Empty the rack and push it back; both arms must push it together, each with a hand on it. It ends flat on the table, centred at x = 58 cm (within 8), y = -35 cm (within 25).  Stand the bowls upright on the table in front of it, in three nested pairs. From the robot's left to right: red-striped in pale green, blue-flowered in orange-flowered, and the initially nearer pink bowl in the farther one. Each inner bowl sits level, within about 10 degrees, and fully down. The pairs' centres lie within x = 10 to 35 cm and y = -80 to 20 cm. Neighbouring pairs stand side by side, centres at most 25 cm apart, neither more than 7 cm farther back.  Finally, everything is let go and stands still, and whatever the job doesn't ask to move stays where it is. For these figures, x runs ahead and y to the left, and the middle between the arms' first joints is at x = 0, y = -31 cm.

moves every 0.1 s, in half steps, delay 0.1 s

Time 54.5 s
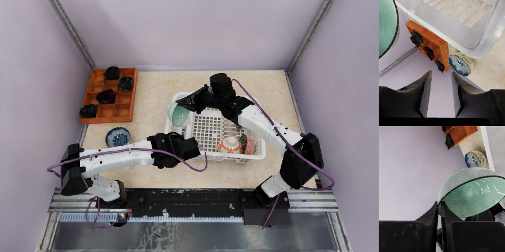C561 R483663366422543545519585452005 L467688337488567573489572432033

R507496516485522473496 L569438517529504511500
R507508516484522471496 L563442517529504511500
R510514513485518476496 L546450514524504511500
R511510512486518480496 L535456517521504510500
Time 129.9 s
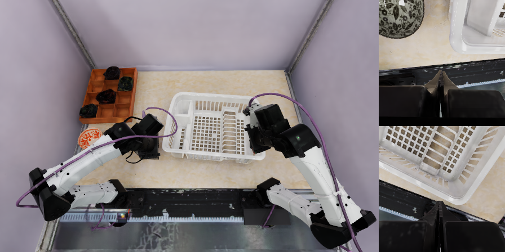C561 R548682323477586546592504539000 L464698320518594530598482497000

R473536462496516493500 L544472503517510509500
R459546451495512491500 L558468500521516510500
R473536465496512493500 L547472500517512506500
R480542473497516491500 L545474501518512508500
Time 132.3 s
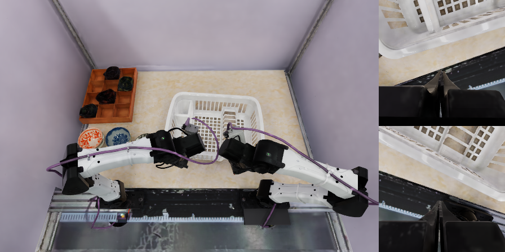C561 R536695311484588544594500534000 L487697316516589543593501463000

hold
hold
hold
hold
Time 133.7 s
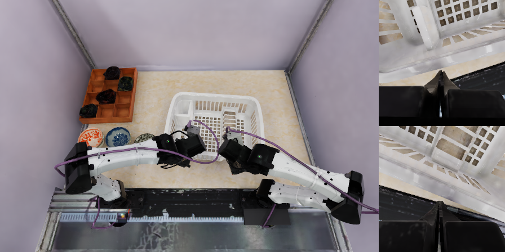C561 R537709316487589544595499531000 L489707323517587546593501464000

R494500547500492503500 L496522534494500503500
R497500564500492503500 L500516555
R498496582500492503500 L502512569494498500500
R492490573503492506500 L508506561
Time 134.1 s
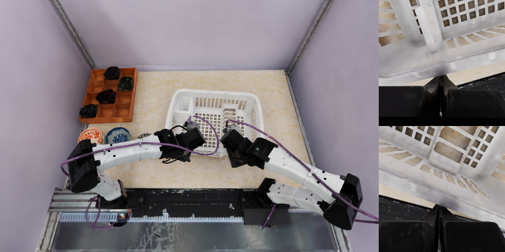C561 R540711323490590541595497530000 L488710330513588545594503466000

R485482583505488509500 L511500564496500496500
R481474590510488510500 L514500564496502496500
R479474583508490512500 L514500556
R485474594510492510500 L512502565499500496500
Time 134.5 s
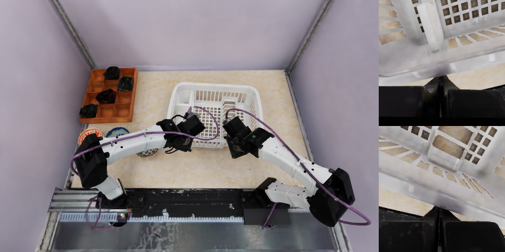C561 R541713334490591539595497530000 L489710341512589545595503468000

R485474597510490510500 L511502567499500496500
R485474586510492510500 L511500555
R488474594511492509500 L512500565497500494500
R489474599511492509500 L511502567496500496500
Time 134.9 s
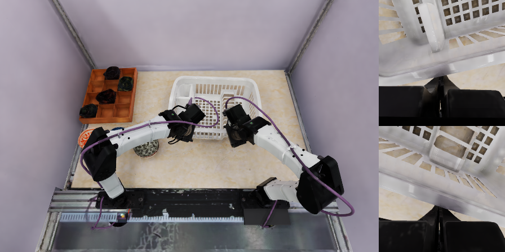C561 R541713344489591539595498531000 L490710350511588546595503470000

R488474589511492509500 L511500558496500496500
R490476597511494509500 L508502564
R492476599511494509500 L505504564494500497500
R492474590511496509500 L507502554
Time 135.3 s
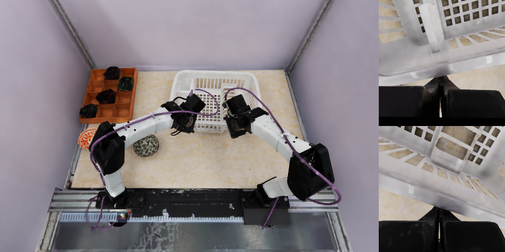C561 R541712355488592539594498533000 L492710361512588546596502471000

R493476597511496509500 L503504561494498497500
R494476599510496507500 L498506562493500498500
R493474586510496507500 L500504552493500498500
R495476593510496507500 L497506561493502498500
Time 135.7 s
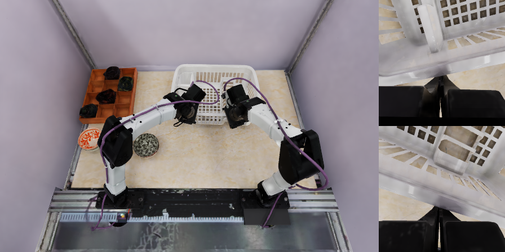C561 R541712368488591540595498533000 L493710372511587547597501474000

R495478593508496506500 L494508563493502498500
R495478582508496506500 L494506552493504498500
R497482569505496506500 L493508542493504498500
R497482549505496506500 L491510528492504500500
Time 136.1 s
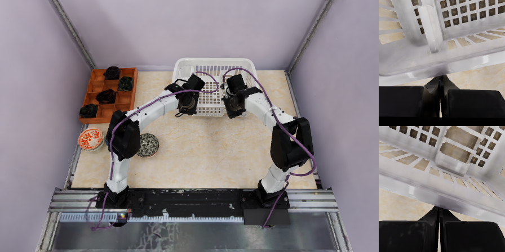C561 R541712378488591541594498533000 L493710382511587547597501475000

R495478544505496506500 L497506517492504500500
R498478538505496506500 L497506514493504498500
R498480527505498506500 L493508504493504498500
R499482520505498506500 L493508498493504498500
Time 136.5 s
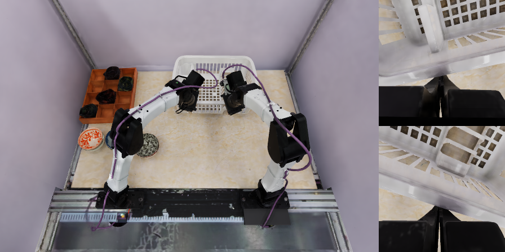C561 R540712382487590541594498534000 L493710385511588547596502474000

R500470494505498506514 L492494471493502498514
R501456472504498504505 L490480449493500498505
R511432448504500504511 L464462427494494500509
R525410430504504504500 L434440413496488501500
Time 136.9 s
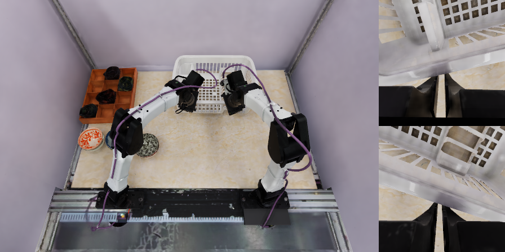C561 R541710380487590541594499534004 L492711383510589545596503473004

R536394422503506503524 L412416413500480500516
R545394419501508501517 L397406424503476500510
R553400417497510500528 L389416426501472501517
R557400418496510498517 L380434426497470506511
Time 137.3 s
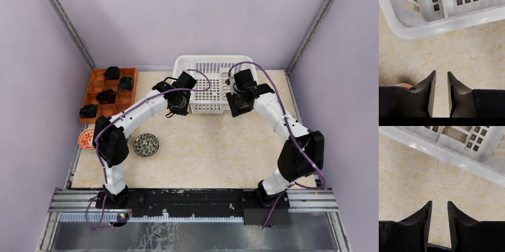C561 R545695369486589544594498533032 L482696372508587549598502480022

R560392421499512499528 L375446426494470508518
R559384422500512500517 L371450424493468510511
R543414440500508500511 L382454427494472508518
R527446458 L393460431494474508511
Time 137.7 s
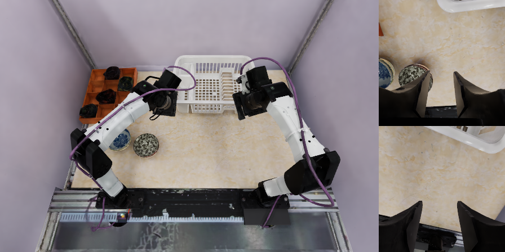C561 R553681360489588545596498528060 L466685364500586552600504492042

R513478473 L407470437493478507508
R509488486 L431490450491482508500
R507484493 L440498455490484507511
R506484497 L447502459490486507511
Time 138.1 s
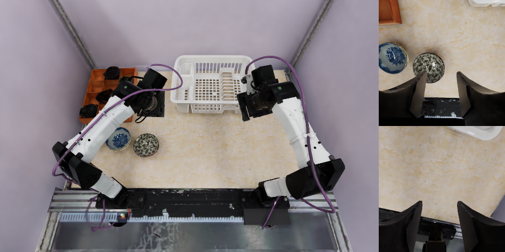C561 R554680357490590543596498527060 L457678359495585553600506500053

R504482499 L449498460491486505507
R501484501 L450494462493488504500
R501488501 L456494465494488503500
R500494500 L461496468494490503500
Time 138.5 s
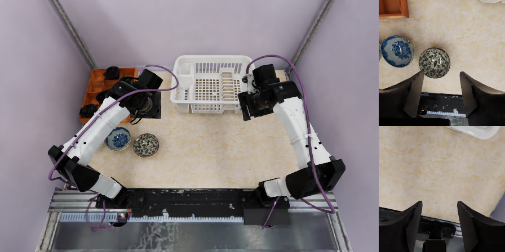C561 R555679357490590543596498527060 L452676356492585551600508503060

R499496499 L465498472494490503500
L467498474494490503500
L468498475496490501500
L470496477497490500500
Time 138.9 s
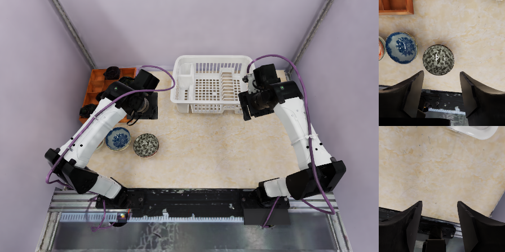C561 R555678356490589544596498527060 L449676355489586550599509505060

L475496480497492500500
L479498481497492500500
L482502484497494500500
L485502484497494500500
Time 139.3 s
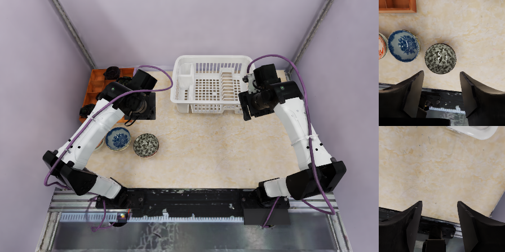C561 R555678356490589544596498527060 L448675354489586550599509506060

L485502484497494500500
L485502484497494500500
L486502485
L489506488
L493510493
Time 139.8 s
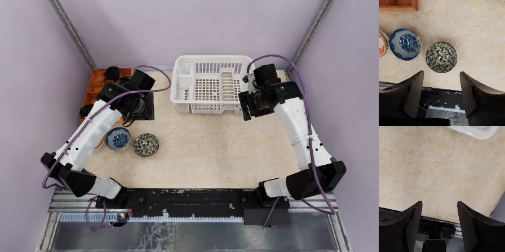C561 R555678356490589544596498527060 L447674352489586550599508508060

L497510497
L500508500
L501504501
L503504503
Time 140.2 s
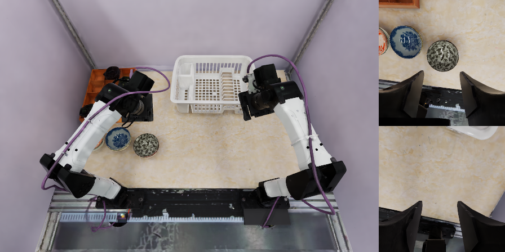C561 R555678356490589544596498527060 L446675352487586549599509509060

L503502503
L503502503
L503502503
L503502503
L503502503
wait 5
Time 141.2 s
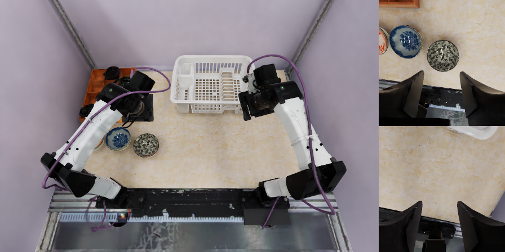C561 R555678356490589544596498527060 L446675352487586549599510509060

hold
hold
hold
hold
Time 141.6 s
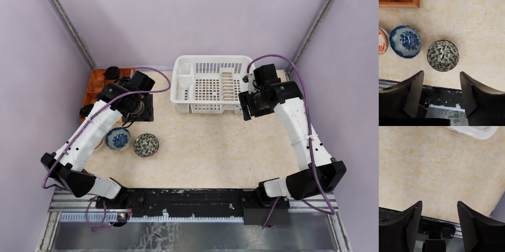C561 R555678356490589544596498527060 L446675352487586549599510509060

hold
hold
hold
hold
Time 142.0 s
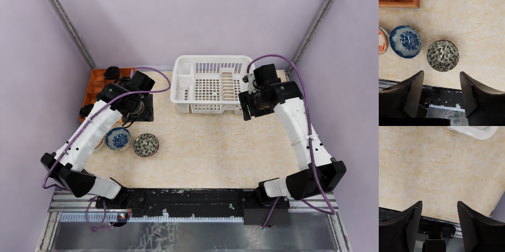C561 R555678356490589544596498527060 L446675352487586549599510509060

hold
hold
hold
hold
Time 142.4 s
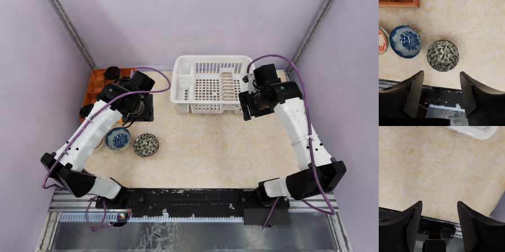C561 R555678356490589544596498527060 L446675352487586549599510509060

done
